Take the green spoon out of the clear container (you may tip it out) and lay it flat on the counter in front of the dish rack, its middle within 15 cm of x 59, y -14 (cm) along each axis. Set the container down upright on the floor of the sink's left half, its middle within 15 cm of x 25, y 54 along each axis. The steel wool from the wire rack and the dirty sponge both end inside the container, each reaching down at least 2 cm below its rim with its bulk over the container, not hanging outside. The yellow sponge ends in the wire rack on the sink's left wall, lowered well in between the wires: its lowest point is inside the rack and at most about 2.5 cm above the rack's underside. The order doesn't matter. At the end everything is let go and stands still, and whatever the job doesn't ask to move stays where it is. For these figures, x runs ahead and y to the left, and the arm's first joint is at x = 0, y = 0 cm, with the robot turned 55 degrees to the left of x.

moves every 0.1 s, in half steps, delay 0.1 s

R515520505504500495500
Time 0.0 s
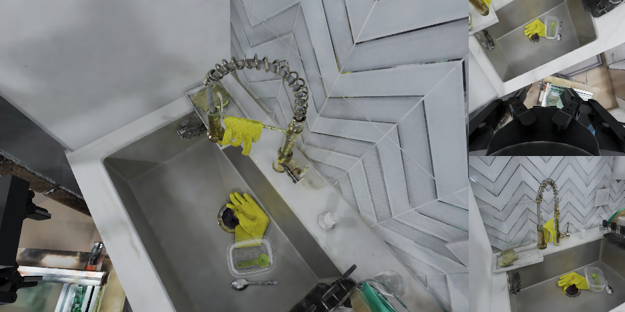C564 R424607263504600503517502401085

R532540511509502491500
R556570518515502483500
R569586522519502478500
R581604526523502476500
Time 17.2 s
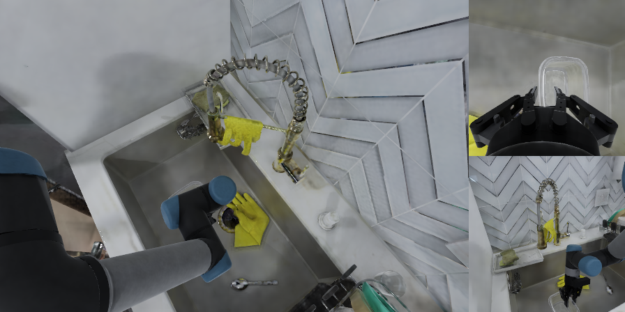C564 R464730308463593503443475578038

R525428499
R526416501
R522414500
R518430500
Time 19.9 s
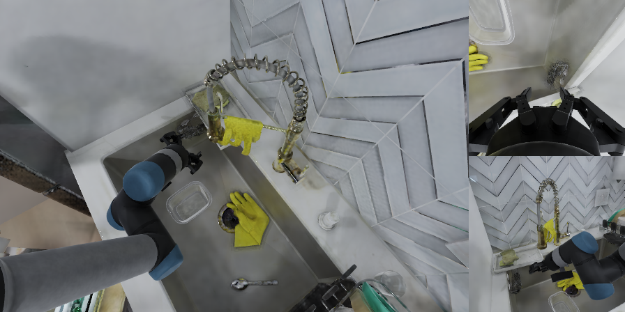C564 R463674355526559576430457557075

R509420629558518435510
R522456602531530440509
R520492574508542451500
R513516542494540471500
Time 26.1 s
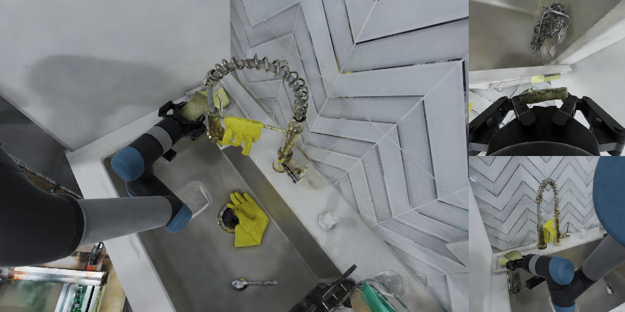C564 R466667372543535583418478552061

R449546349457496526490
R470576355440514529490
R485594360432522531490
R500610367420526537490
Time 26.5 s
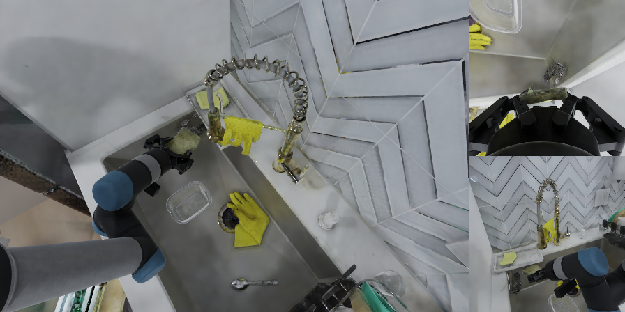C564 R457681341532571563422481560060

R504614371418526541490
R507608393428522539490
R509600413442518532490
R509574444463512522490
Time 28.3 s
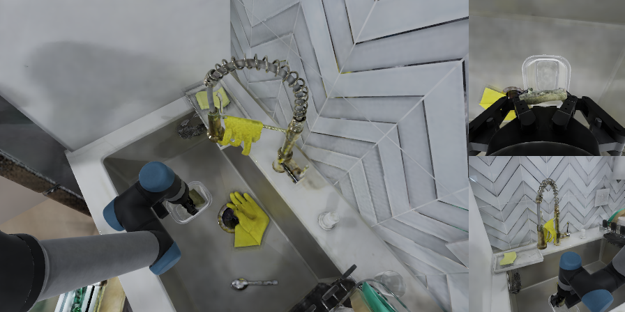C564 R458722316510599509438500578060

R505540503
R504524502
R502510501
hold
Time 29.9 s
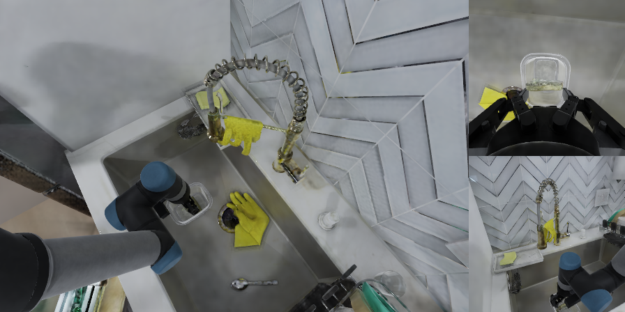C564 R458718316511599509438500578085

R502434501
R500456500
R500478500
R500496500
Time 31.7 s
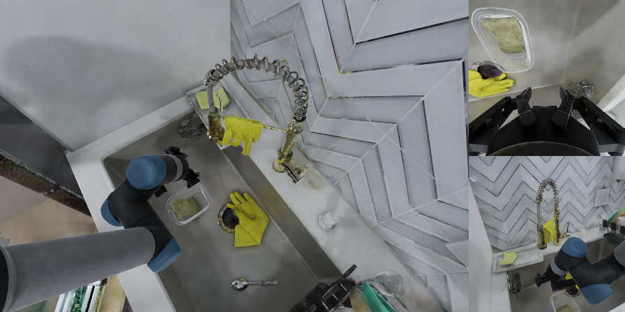C564 R463695343519585550446467577063

R499480640550518489488
R490496622537518489500
R486508584519516489500
R487510560511512492500
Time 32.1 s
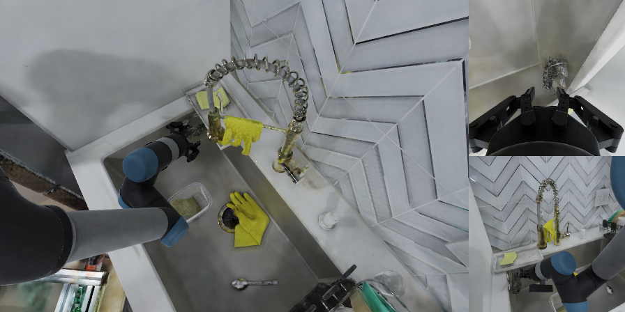C564 R463690370533562571451447569050

R492508525502506496500
R495508511
R498508499
R500506500
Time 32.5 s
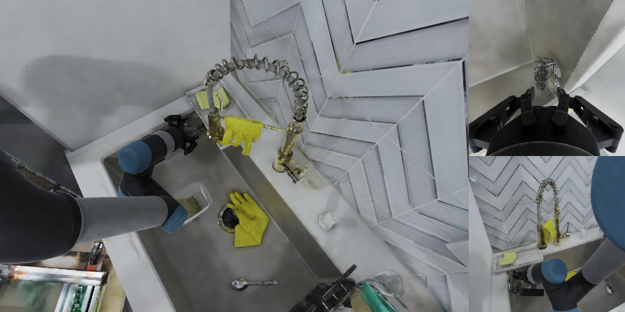C564 R462690373536561570452447570050

R500506500
R500504500
R499504497
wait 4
R509510509495502493500
R517518519488502488500
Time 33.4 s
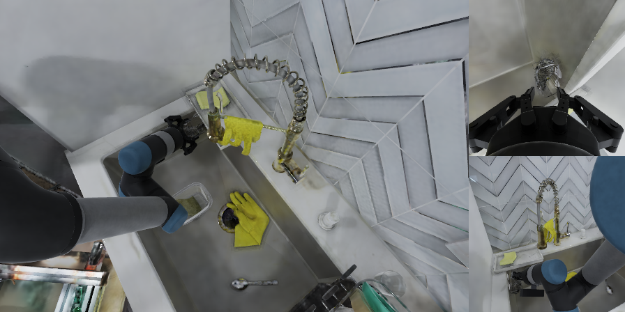C564 R462691373536561570452448570050

R522528524486502487500
R522532524487500489500
R518536518492500494500
R514536513494498499500
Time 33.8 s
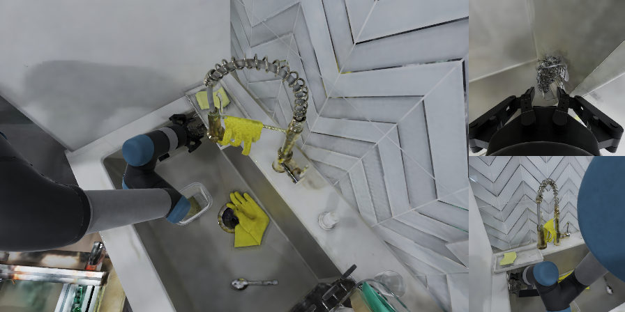C564 R466697377542564565449458575050

R509534509
R509532509
R506518505499500502487
R504504500499500502487
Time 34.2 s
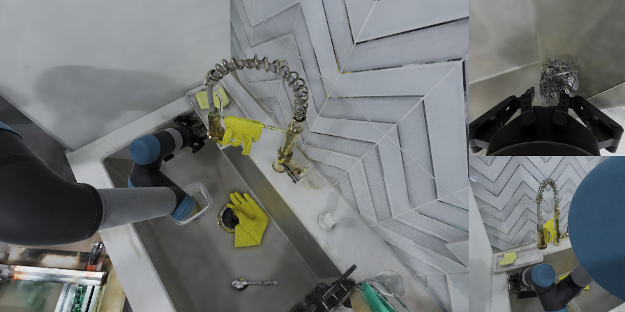C564 R468703378541565564449458575050

R504492497499500502474
R504488497500500500486
R504488497500500500483
R504490495500500500495
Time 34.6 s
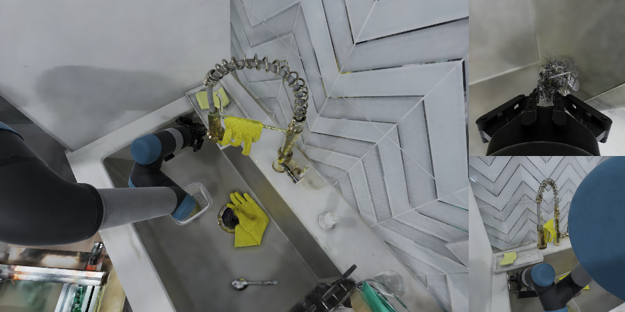C564 R467702378540565564449458575024

R505486494
R506480492
R506472492
R508468493
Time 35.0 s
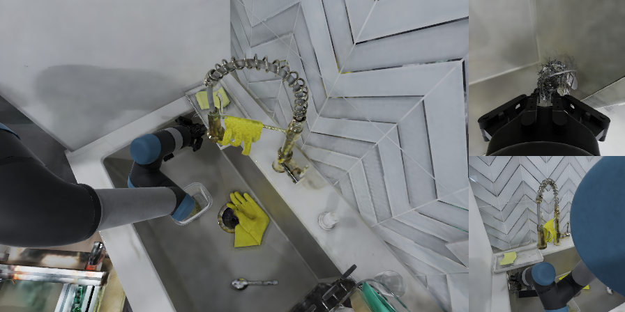C564 R467701378539566564449458575020

R508462493
R510458494
R511454492503502495500
R512454493505504494500
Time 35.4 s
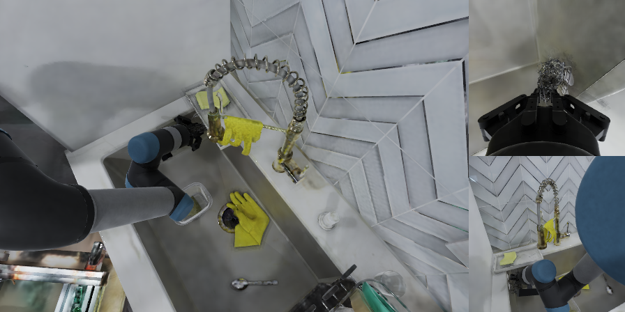C564 R466698377539567564449458575020

R513454491506504492500
R513456491505504494500
R514466494503502495500
R513478495
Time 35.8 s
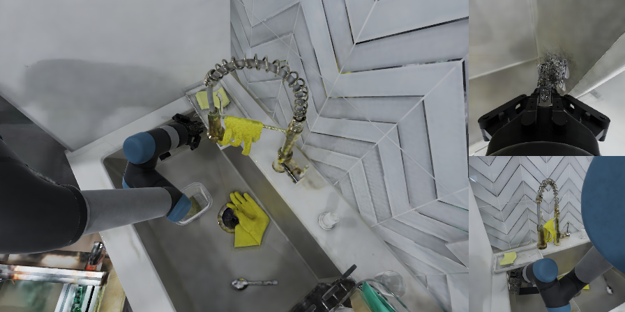C564 R467693376541564565449458575020

R510484498502502496480
R507486499501502498480
R507488499501502498481
R507488499501502498483
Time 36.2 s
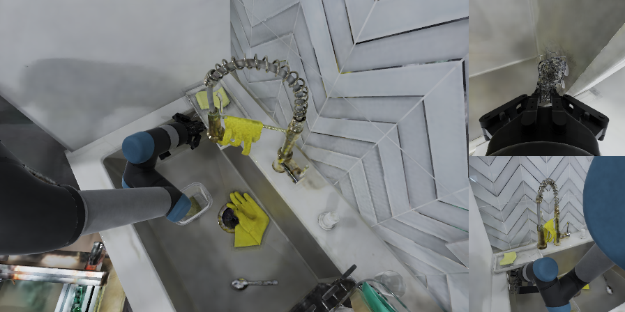C564 R467692376542564564449458575016

R506488501501502498484
R506488501501502498484
R506488501
R504488500
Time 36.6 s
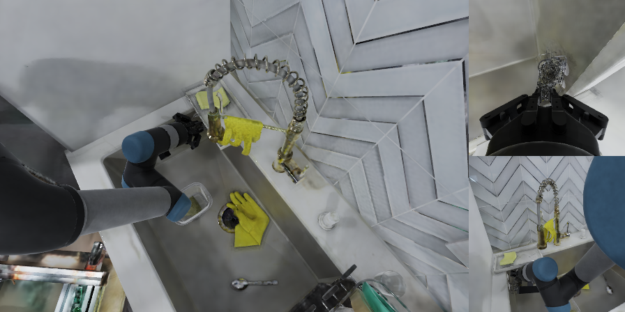C564 R467692376543564564449458575015

R504488500
R506488501
R504492500
R504494500
hold
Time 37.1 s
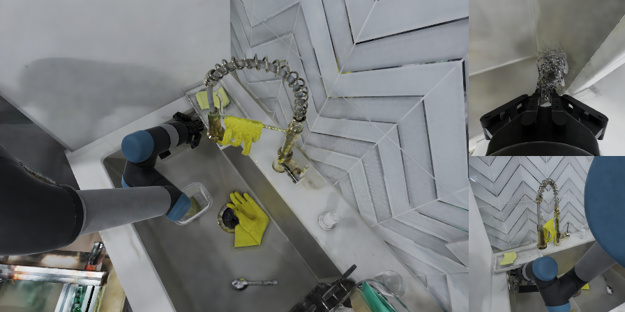C564 R468691376543563564449458575015

hold
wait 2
R498494495505498504490
R496488489509498509490
R493482481508496515490
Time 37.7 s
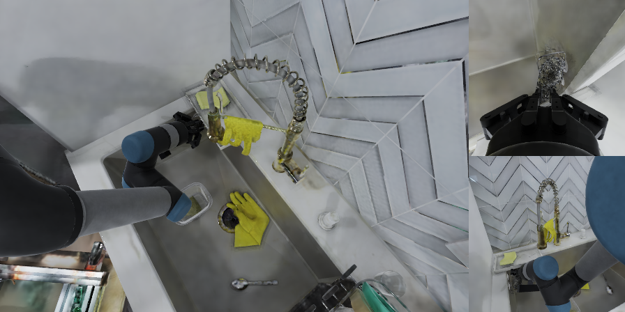C564 R468690375541562566450455574015

R492480476507494519490
R491482463504492520490
R493484454504492520490
R495488455502492514490
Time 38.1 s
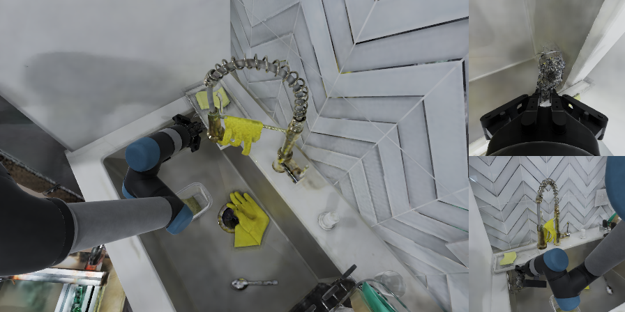C564 R467686369532564570453447570015

R495490464501492512490
R495496482502496505490
R494498495
R495500502
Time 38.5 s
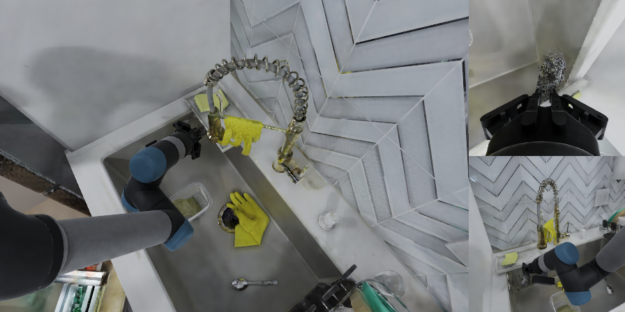C564 R467685364527565571454444569015

R495502502
R494502504
R494502504
R495500502
hold
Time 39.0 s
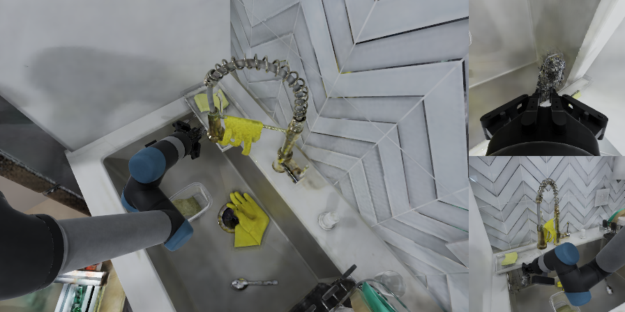C564 R467685364527565571454444569015

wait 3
R496512494
R494524486497498501490
R491536458488494501490
R491540436477490502490
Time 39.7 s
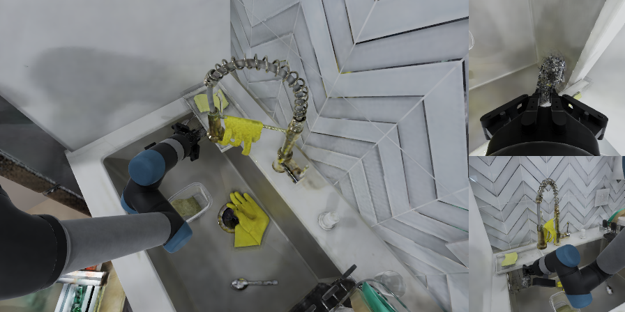C564 R465688362525567570453445569015

R491550398459480502490
R494556379445474503490
R498562361437468503490
R501562360432468503490
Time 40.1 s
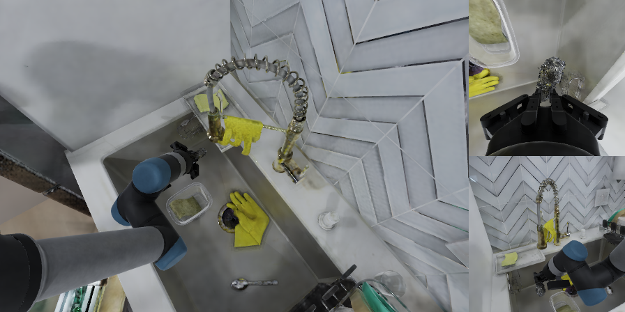C564 R463698341515586549442467575015

R501558378441470503490
R501554396451476501490
R503544433469484500490
R502536454478490500490
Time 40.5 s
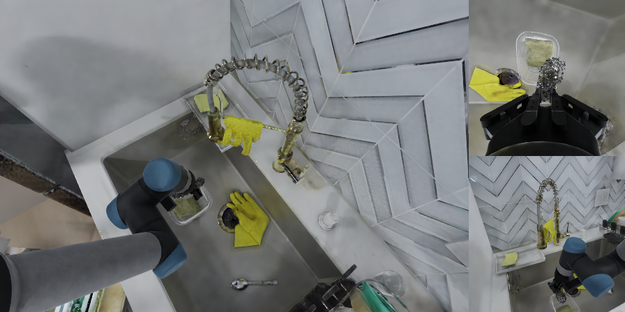C564 R463708322508597521430490571015

R501522480490496502490
R501512489
R502504496
R502504496
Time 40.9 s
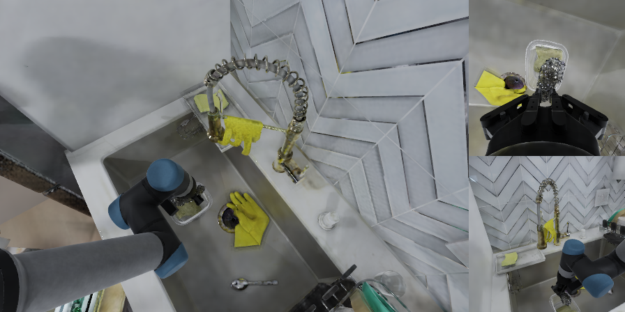C564 R463711320507598517429493570015

R502504496
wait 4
R492516494
R486534489
R486552489
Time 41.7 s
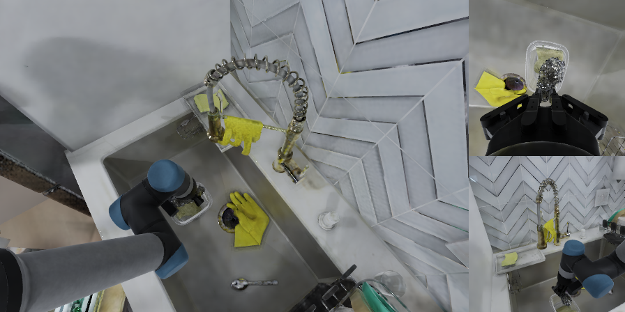C564 R462714319507598517429493570015

R490558493
R493556497
R496550498
R498528499
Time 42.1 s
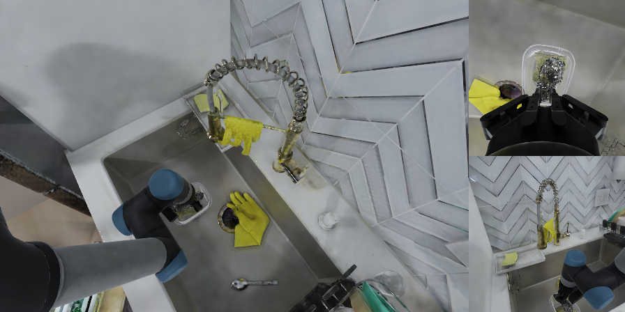C564 R461723318507598517429493570015

R500512500
hold
hold
hold
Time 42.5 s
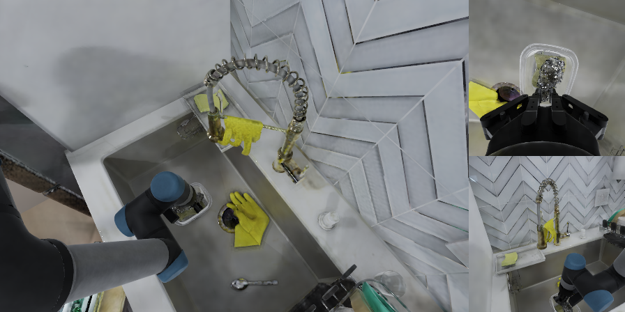C564 R461725318507598517429493570015

hold
R500498500501500498514
R500498500501500498507
R500496500500500500507
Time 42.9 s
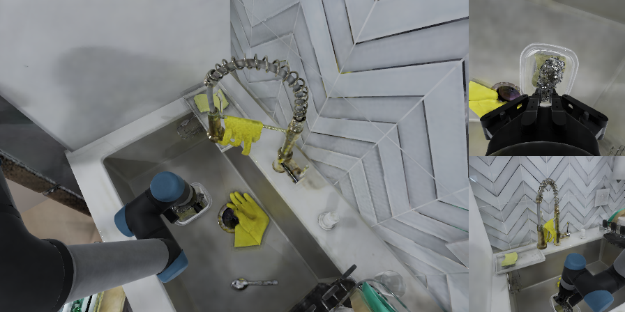C564 R461725318507598517429493570018

R499494502
R499484502
R501476503
R501464503501500498508
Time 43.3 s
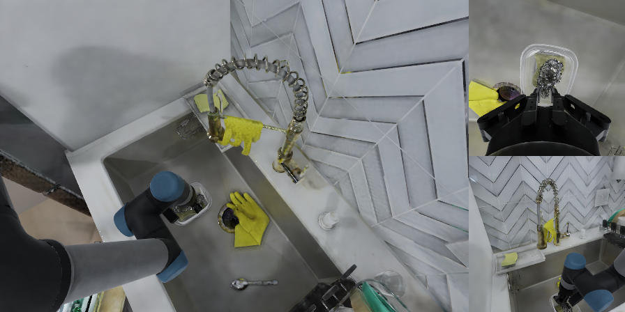C564 R461724318507598517429493570022

R499458502501500498508
R499448502501500498518
R499444502500500500511
R499438502500500500510
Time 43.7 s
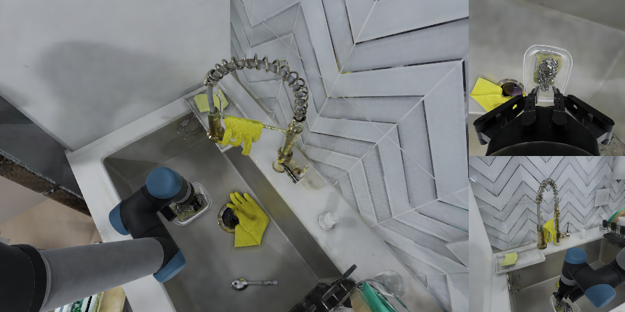C564 R461717318507598517429493570035

R499436502
R499456502
R499478502
R497496501
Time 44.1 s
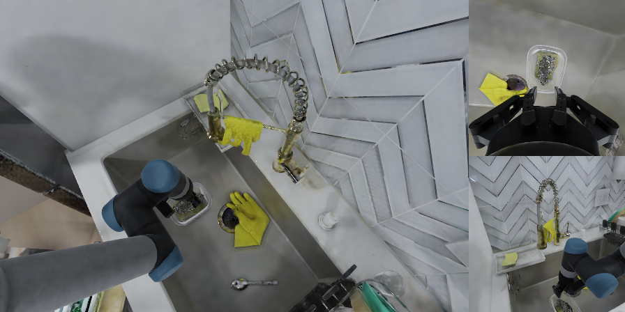C564 R461708318507598517429493570040

R497496501
hold
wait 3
R500488513508500497500
R498476528516500494500
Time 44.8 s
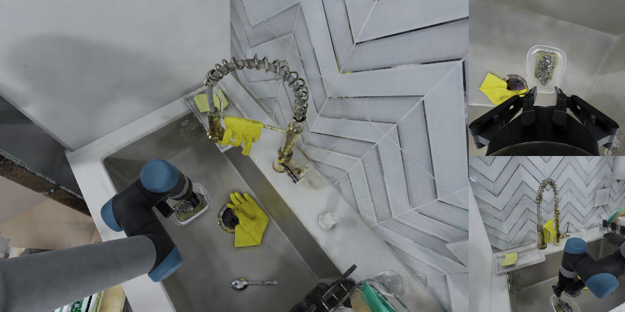C564 R461707318508598518429493570040

R496452554532498489500
R495436571541496484500
R494414595555496478514
R493404607561496474514
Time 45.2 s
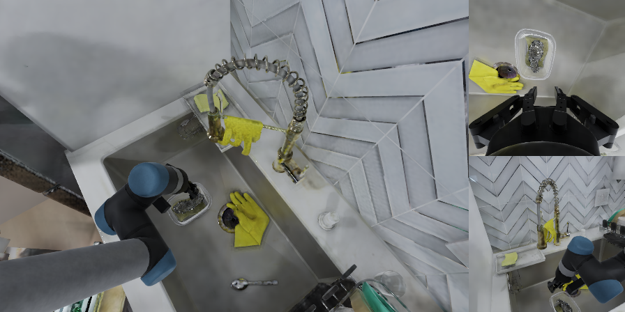C564 R461696330516590541427483566040

R492396618566496474524
R492400618566494474513
R496402618564494473522
R502406616563494470512
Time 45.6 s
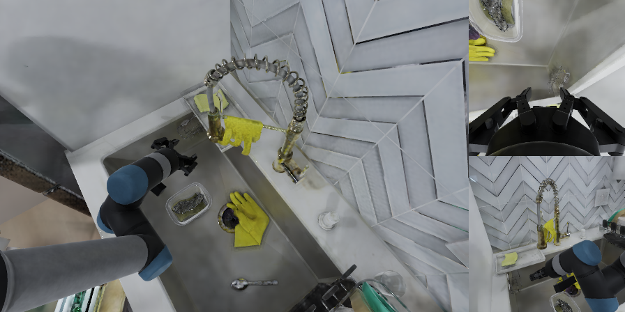C564 R460676352528561574421471554065

R514424622552506465520
R525446628543516461509
R521486608525534466509
R513514584513544473500
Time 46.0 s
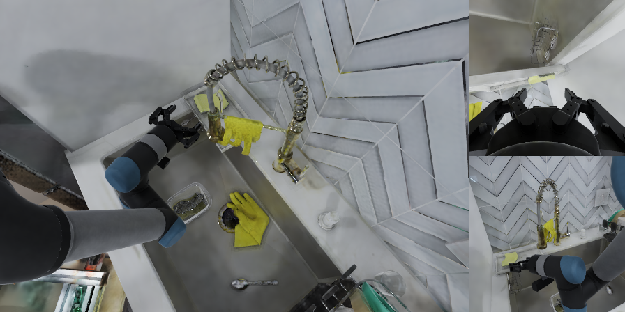C564 R463665372543531585418474551084

R501530549503540484500
R499524530501530489500
R497516512500512496500
R497512505
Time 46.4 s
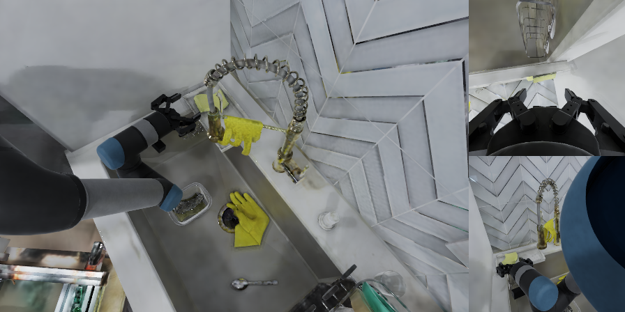C564 R463667381565522573429481568085

R500510500
R503510499
R503508499
R503508499
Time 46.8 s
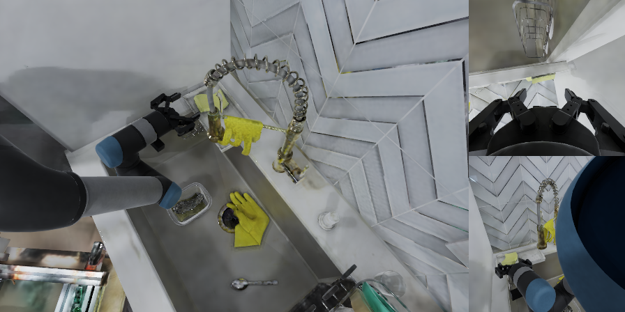C564 R463668381564522573429481568085

R501506498
R500504500
hold
hold
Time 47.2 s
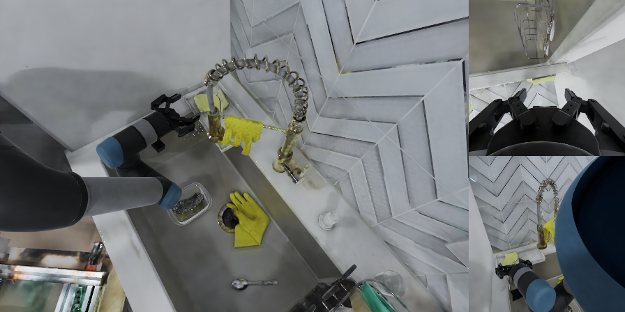C564 R463668381564522573429481568085

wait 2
R513508511491502505500
R525512521483502507500
R540516533474500512500
R544514537473500514500
R539514534473502514500
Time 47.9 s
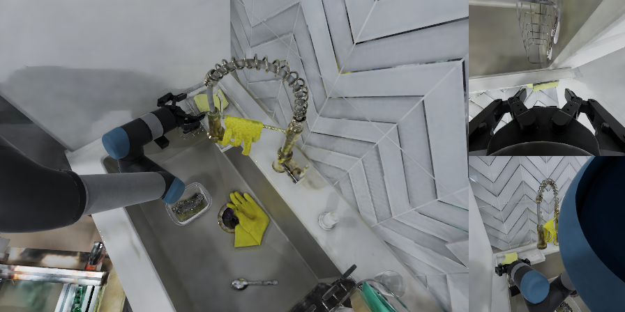C564 R468672385563534570430485570085

R533514529477502511500
R523512518483502507500
R514512511487502505500
R506504505495502502460
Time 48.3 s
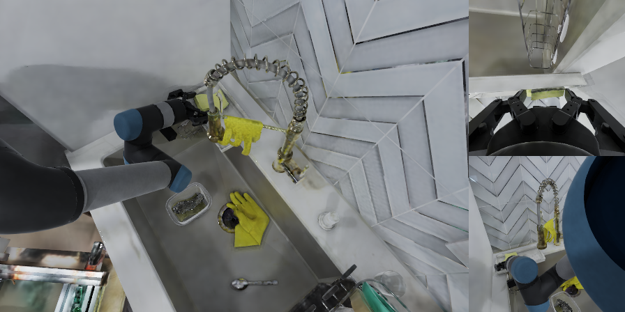C564 R474677390561549562432491573085

R503498504498500499460
R499494502500500500460
R499496502500500500460
R499496502500500500460
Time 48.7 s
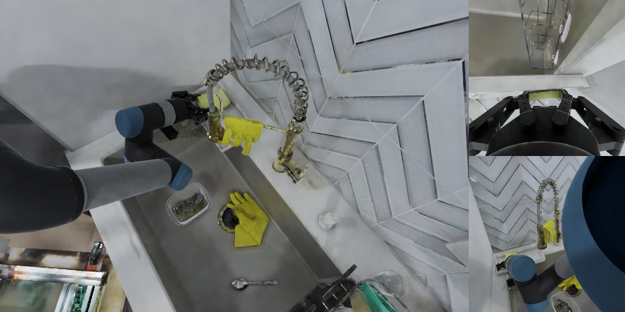C564 R474678390561550562433492573059

R499494502501500498460
R500496500500500500460
hold
hold
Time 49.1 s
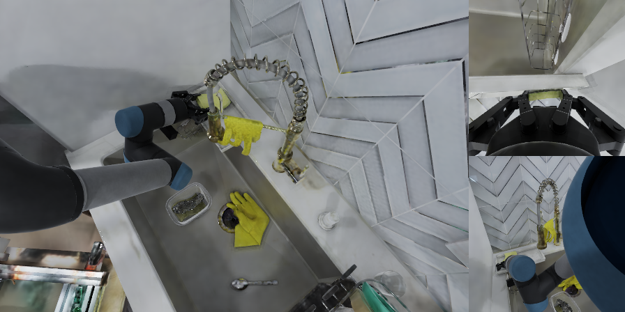C564 R474677390561550562432491573059

hold
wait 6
R500490500506498496490
R498480499513496491490
R498472499519496487490
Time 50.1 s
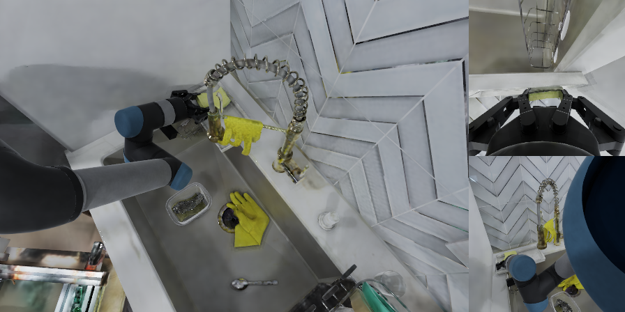C564 R474674390561546564431490572058

R499474497522494486490
R499478497520494490490
R499484497518494491490
R499498497509498495490
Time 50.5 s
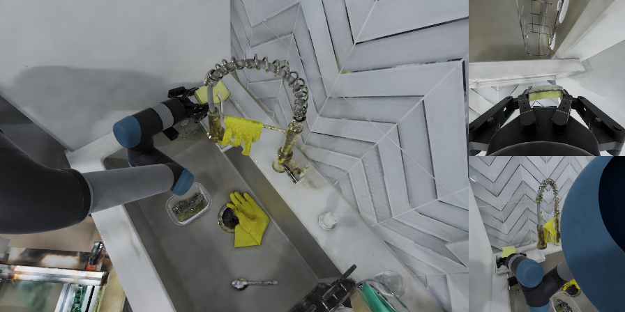C564 R473668390562532572428486568058

R499508497
R501512498
R501512498
R500512500
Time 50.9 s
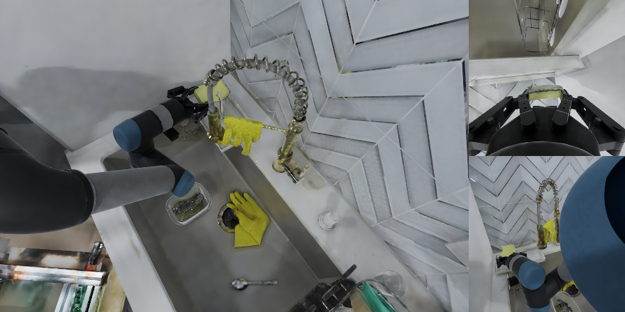C564 R473668390562530572428486568058

R500508500
R500504500
hold
hold
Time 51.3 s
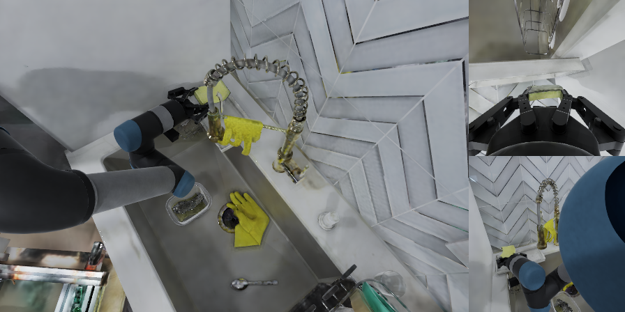C564 R473669390562530572428486568058

R488496488505496507490
R478488476511492514490
R466478459523486531490
R463468451531482542490
R454460438541480562490
